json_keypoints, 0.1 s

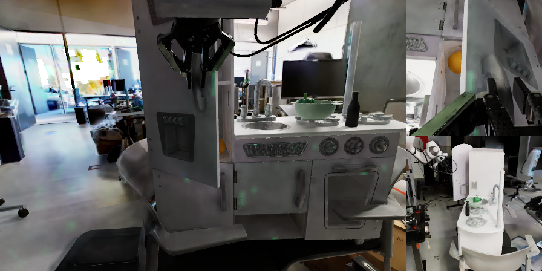R 615 285 155, 55 -10 -83, 17 98 0, 24. Camera 216 402 145, 92 -30 -24, -31 -95 -4
{"arm": {"points": [549.5, 296.5, 254.6, 611.5, 263.1, 154.9, 619.2, 306.8, 155.0]}}

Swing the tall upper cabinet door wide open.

{"arm": {"points": [547.3, 298.2, 254.5, 608.6, 260.2, 154.9, 618.0, 313.3, 154.9]}}
